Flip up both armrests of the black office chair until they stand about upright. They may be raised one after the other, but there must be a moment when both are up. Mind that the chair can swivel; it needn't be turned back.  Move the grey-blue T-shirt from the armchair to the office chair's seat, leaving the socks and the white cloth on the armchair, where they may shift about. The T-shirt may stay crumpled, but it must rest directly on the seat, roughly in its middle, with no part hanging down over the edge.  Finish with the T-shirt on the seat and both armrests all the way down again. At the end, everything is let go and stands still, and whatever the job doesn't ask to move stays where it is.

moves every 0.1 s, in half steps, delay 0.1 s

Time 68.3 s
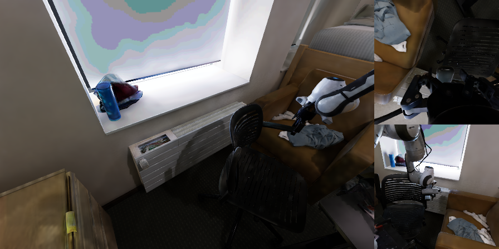C540 R669655424494600503446499416080e705504353

R501504504500498498460
R500504502500498498460
R500504502500498498460
R502504501500500498460
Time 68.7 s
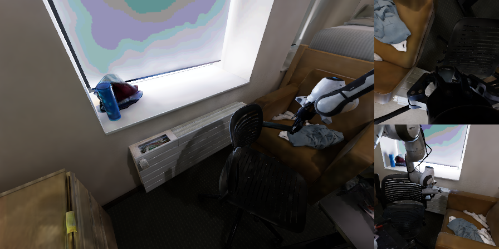C540 R668655425493600504446499416051e705505353

R502504501500500498460
R502504501500500498460
R502504501
R502504501
R502504501
R502504501
R500476502505500505490
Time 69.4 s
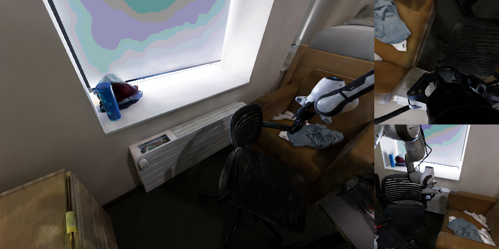C540 R668655425494600503447500415051e705505353

R497448505509500512490
R486404511516500523490
R474360518522500532490
R457320528526502539490
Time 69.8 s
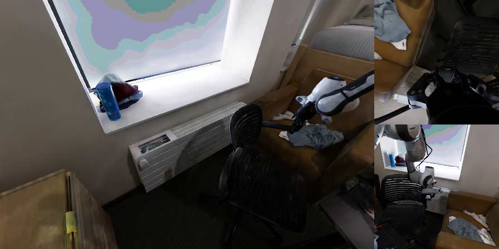C540 R667654426490599505447499415051e707504353

R466340522522502532490
R462336523523502529490
R457346526525502529490
R448346531528502531490
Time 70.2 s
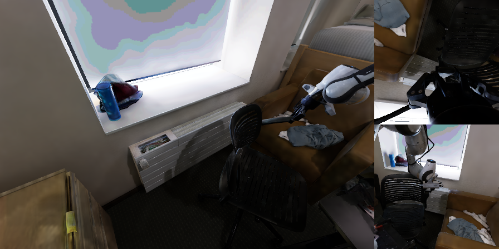C540 R659636431474596513447497415051e716497349

R442356534527502529490
R441366536524500525490
R442382534521498518490
R438390535519496512490
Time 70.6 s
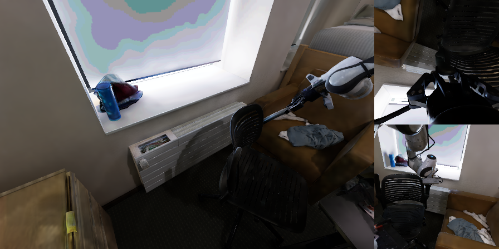C540 R649623437460589521445496416051e721495348

R435398538516496509490
R429402541514498507490
R426410544507498496490
R424416544499498486490
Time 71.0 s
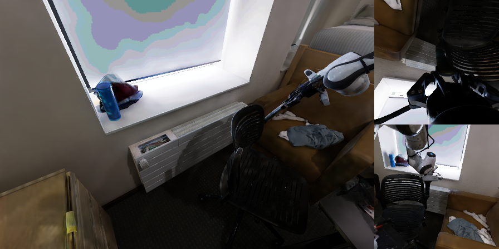C540 R644619440459588523446497416051e719496348

R421424547493500477490
R423430549492502473490
R423440549489502472490
R421450549489502472490
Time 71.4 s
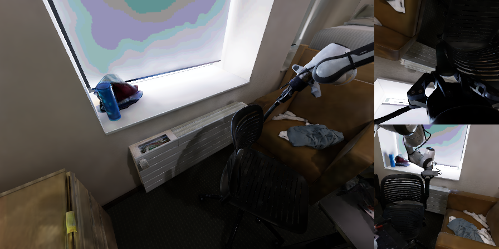C540 R636617445471594516447498415051e708498348

R423462549488502474490
R426472546489502478490
R436478542492502483490
R443484538493504487490
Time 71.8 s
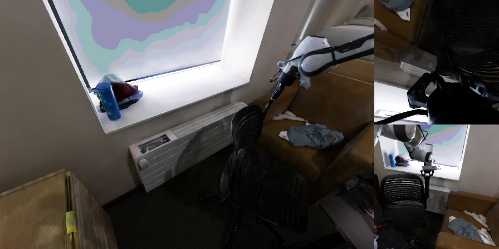C540 R629616449486599508448500415051e698505351

R450490534493504489490
R456494533496504491490
R460496530496504493490
R463500527497504495490
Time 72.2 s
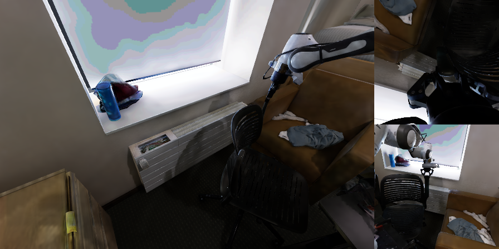C540 R625616451495600503448500414051e692514354

R467500526499504496490
R467502526499504496490
R469504526497504495490
R472504523
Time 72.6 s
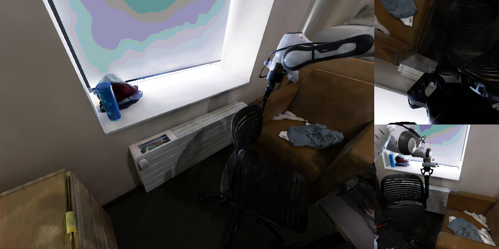C540 R622616453500600500449500414051e688521356

R476502520
R481502517503504503538
R485502516503504503538
R489500513503504503538
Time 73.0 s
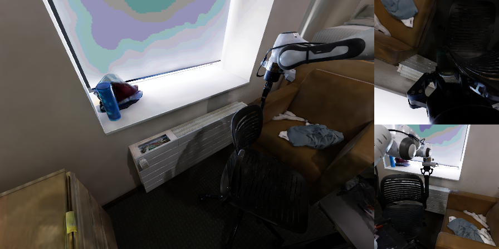C540 R621617454502600499448500414055e686527357

R486498509503504505530
R484492504501504506521
R487488499501502504512
R489488496
